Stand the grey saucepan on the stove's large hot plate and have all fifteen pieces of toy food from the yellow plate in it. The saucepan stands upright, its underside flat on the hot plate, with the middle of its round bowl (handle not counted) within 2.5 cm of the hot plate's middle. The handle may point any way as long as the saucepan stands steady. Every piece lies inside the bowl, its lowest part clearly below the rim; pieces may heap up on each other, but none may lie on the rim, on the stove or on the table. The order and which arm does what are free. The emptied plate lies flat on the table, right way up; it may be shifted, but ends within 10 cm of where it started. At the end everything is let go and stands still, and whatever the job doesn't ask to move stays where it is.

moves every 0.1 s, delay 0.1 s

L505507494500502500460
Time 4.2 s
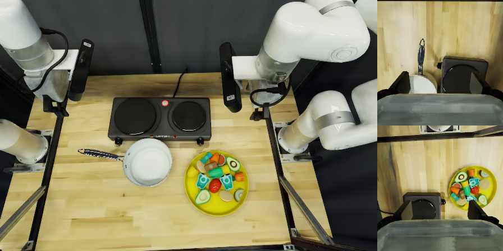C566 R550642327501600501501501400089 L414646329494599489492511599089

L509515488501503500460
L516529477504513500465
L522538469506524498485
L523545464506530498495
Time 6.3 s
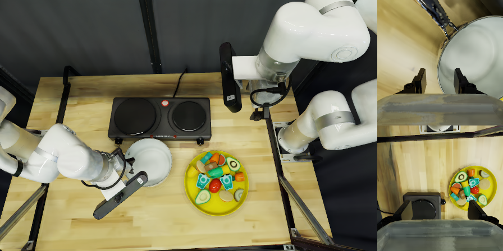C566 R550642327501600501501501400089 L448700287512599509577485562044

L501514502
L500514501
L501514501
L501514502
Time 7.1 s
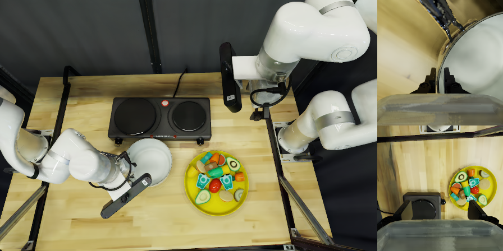C566 R550642327501600501501501400089 L449708288511599509577485562008

hold
hold
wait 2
L500493499
L500486498
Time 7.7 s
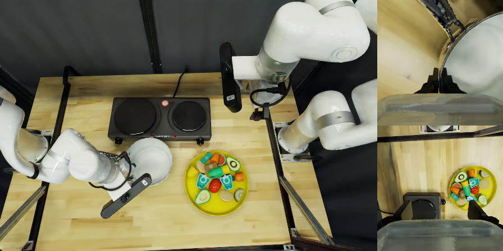C566 R550642327501600501501501400089 L449708288511599509577486562005

L502471496
L503459495
L505454496
L505454498
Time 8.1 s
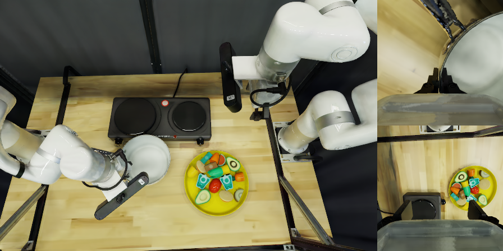C566 R550642327501600501501501400089 L448697287510599510577486562005

L500463509
L496471519
L488481536
L485487547
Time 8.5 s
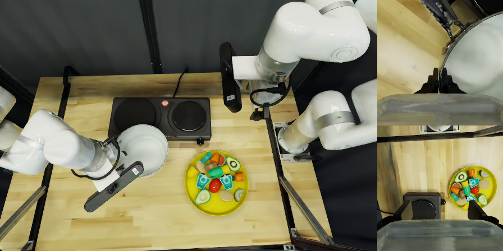C566 R550642327501600501501501400089 L446684294511599509578486561005

L481494553
L480497555
L480499555
L481500554
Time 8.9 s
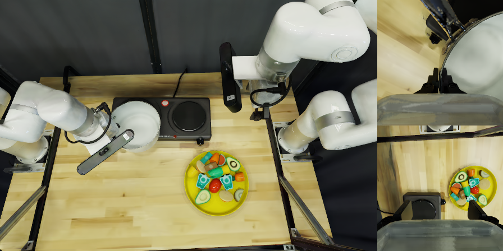C566 R550642327501600501501501400089 L438682317511599509578486561005

L483506546
L486511539
L492514522
L497515508
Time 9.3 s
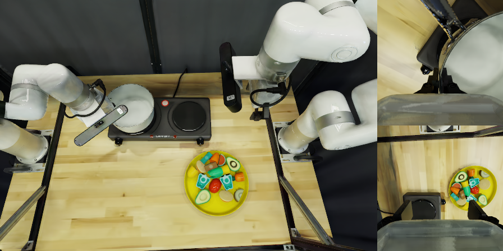C566 R550642327501600501501501400089 L431685335511599509577486562005

L499512502
L499509501
L501504500500500500526
L500501500500500500526
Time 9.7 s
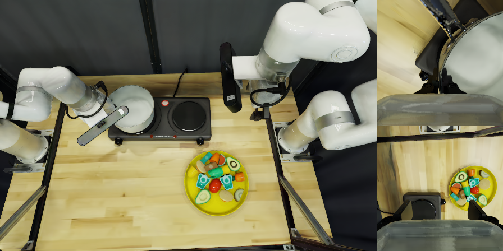C566 R550642327501600501501501400089 L431690336511599509577486562007

L500501500500500500519
L500500500500500500505
hold
hold
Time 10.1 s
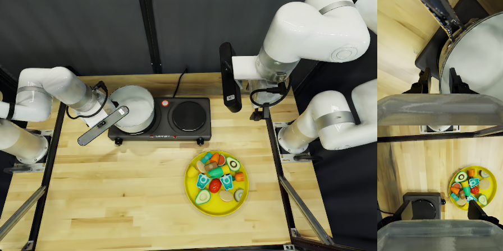C566 R550642327501600501501501400089 L431690336511599509577486562029

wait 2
R497508496500499500473 L499491499
R495516491500498500473 L498482498
R492532484500490499481 L499469496
R489543478500483500500 L497461495
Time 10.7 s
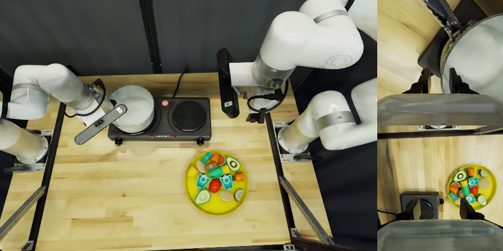C566 R548646324500600501506501400064 L430685336510599509577487562029

R489552475500479498500 L493461482500498499530
R488554473500475498500 L488465469499496499530
R489556473500474498500 L484471458498494500520
R489557473500475498500 L481475450498492502505
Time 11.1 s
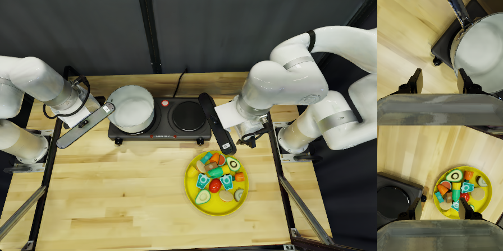C566 R541667313498600500540501408062 L424671325508599508574488567057

R489557473500475498500 L479479446497493502500
R489558473501475497500 L479481445497493502500
R490554475501478497500 L478482446497493502500
R492551478501481497500 L479483445496493502500
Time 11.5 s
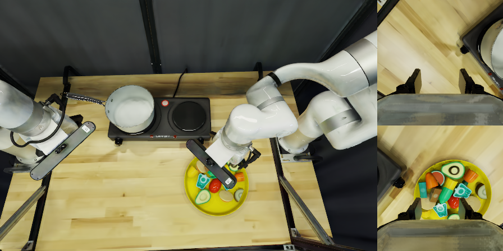C566 R534689300498600500572501430062 L415662302503600505564494577059

R495538484501490498500 L480484448497494502500
R497527490501497498500 L481485452497495501500
R498513495 L486489465498497501500
R501505499 L491493477
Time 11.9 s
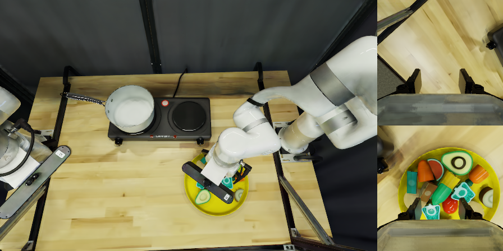C566 R532702294500600500581500441062 L406656281500600500556500583059

L496497489
L499499498
hold
hold
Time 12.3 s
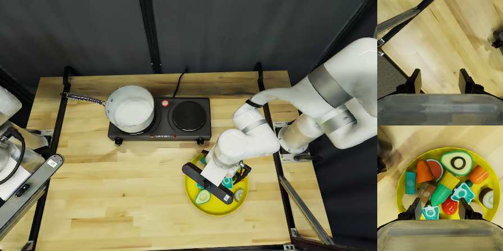C566 R532703294500600500581500441062 L405655277500600500556500583059

R495500491
R489501482
R480504466
R474506454
R474512456
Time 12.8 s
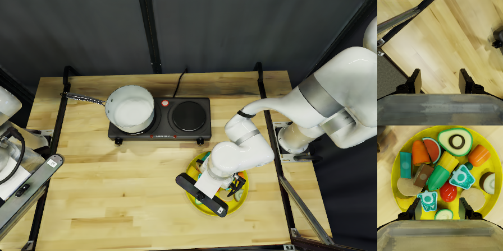C566 R526704283500600500580500440062 L405655277500600500556500583059

R477517461
R488524478
R496528493
R501523500
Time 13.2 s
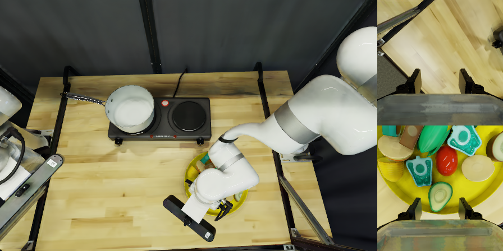C566 R518713270499600500581500441062 L405655277500600500556500583059

R502516501
R501512500
R501512501
R501512501
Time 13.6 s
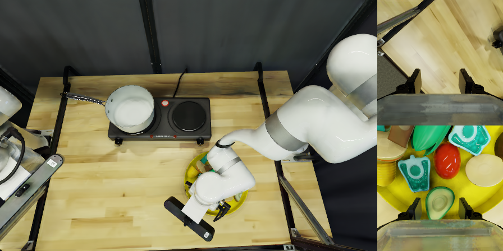C566 R518718270500600500581500441062 L405655277500600500556500583059

R501513501
R501508501500499500460
R501503501500500500460
R500501500500500500460
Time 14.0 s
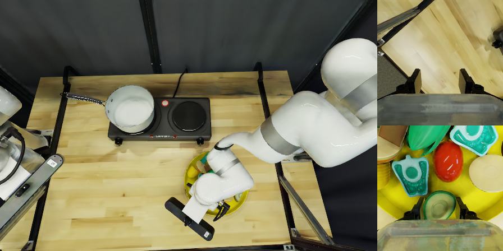C566 R518721270500600500581500441048 L405655277500600500556500583059

R500501500500500500460
R501500501500500500460
R501500501500500499460
hold
